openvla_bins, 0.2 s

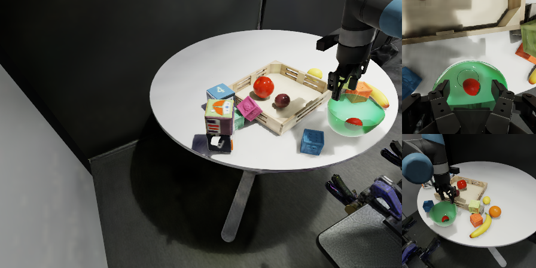R 433 -130 672, 25 70 67, 84 -49 21, 62. Camera 561, -10 -69 -72

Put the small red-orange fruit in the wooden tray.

141 144 117 127 129 125 186
